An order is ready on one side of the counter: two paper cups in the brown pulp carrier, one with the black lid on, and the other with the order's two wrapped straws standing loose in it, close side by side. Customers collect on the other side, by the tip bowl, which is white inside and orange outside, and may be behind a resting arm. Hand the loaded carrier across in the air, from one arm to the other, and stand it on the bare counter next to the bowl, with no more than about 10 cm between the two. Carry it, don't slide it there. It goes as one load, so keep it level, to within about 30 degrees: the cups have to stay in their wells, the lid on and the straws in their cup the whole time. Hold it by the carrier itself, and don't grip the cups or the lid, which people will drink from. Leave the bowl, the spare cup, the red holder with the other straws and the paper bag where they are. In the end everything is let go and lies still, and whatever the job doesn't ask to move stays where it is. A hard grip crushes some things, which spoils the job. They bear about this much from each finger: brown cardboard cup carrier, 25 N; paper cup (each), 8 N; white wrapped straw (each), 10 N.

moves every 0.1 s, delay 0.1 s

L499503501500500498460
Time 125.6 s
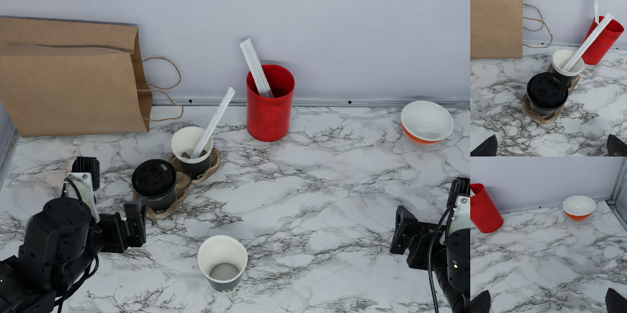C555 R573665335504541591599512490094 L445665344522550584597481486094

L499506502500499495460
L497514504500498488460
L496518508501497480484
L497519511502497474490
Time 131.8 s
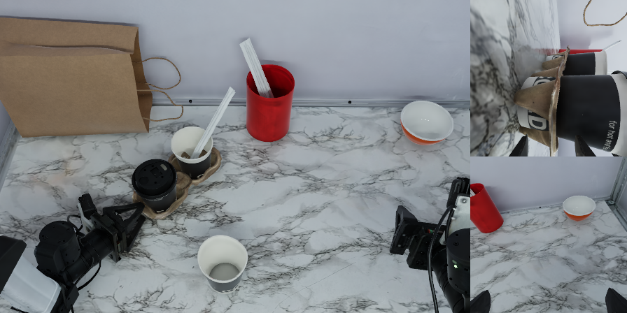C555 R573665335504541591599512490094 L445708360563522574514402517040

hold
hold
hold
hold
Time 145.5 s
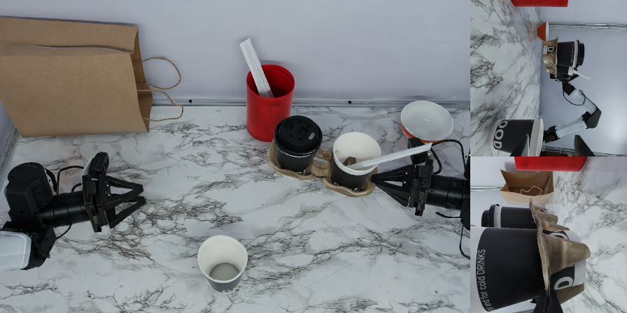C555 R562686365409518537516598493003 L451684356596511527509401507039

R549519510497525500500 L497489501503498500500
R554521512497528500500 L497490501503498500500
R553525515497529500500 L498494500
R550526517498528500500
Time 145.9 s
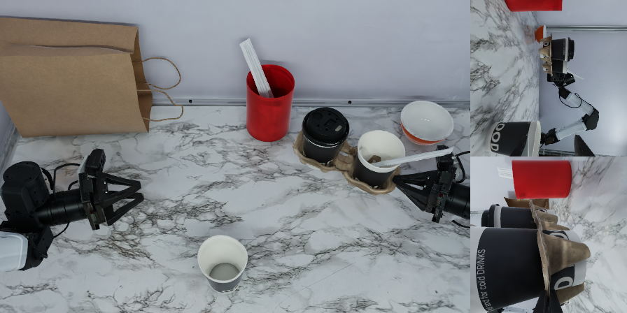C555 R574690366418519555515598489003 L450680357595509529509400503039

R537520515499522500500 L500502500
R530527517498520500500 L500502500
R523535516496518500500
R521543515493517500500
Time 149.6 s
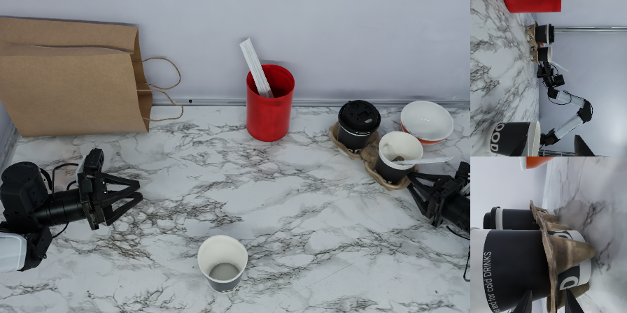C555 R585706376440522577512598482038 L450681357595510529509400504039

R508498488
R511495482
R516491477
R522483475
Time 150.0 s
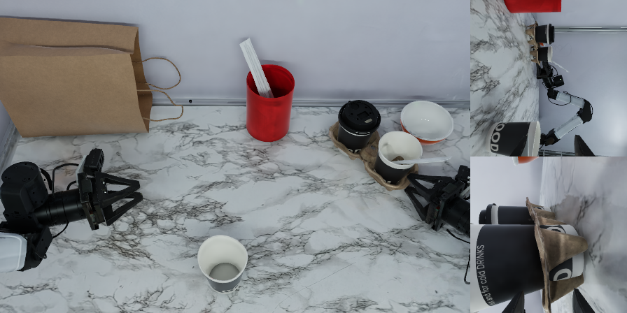C555 R586706373439523576511597480039 L450681357595510529509400504039

R524480475
R519484477
R519483473
R520482468497498499500
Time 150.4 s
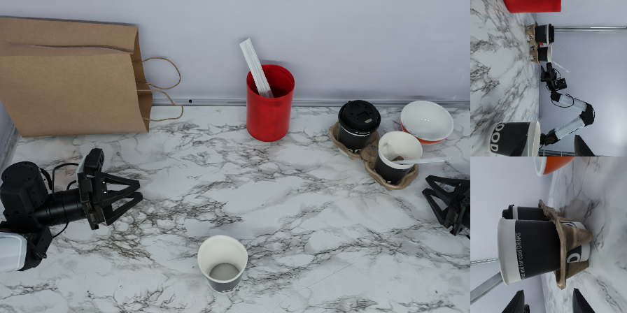C555 R592699368440520578512598484039 L450681357595510529509400504039

R516487472497498500500
R511493480497498500500
R503503486497498500500
R499512488495498501500
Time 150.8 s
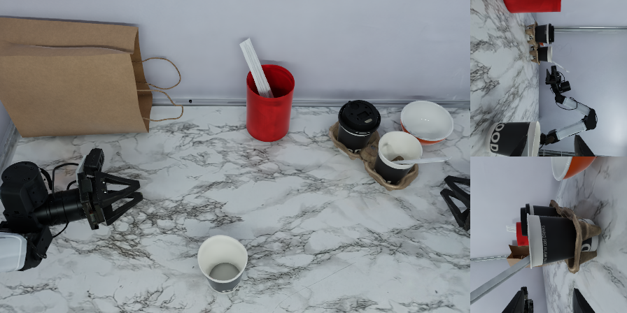C555 R596693364440519578512598485039 L450681357595510529509400504039

R500510489495499500500
R500509490496499500500
R501508491496499500500
R502502495
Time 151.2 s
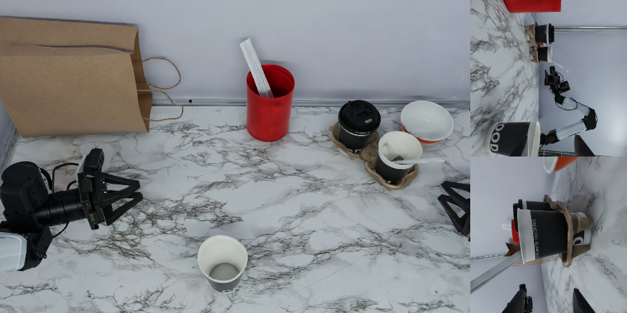C555 R596696362439522576512597481039 L450681357595510529509400504039

R502498498
R501496500
R500497500
hold
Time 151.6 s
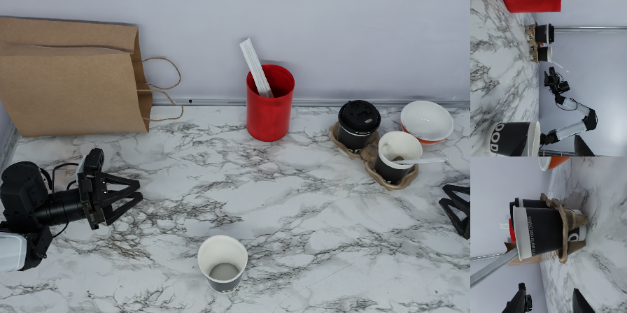C555 R596696361439523576512597481039 L450681357595510529509400504039

hold
hold
hold
hold
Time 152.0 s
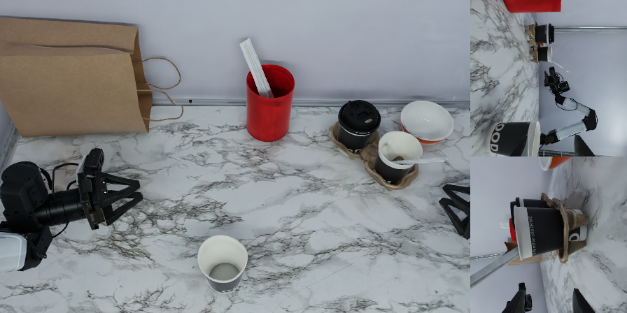C555 R596696361439523576512597481039 L450681357595510529509400504039

hold
hold
hold
hold
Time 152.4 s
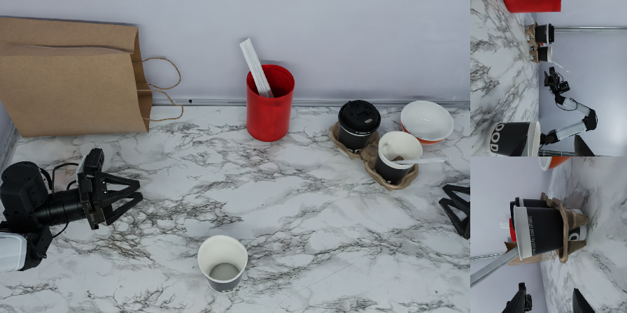C555 R596696361439523576512597481039 L450681357595510529509400504039

hold
hold
hold
hold
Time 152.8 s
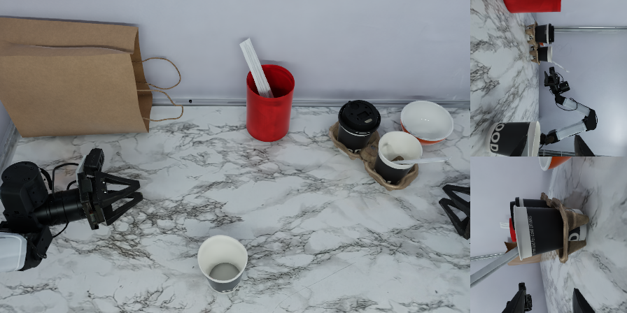C555 R596696361439523576512597481039 L450681357595510529509400504039

done
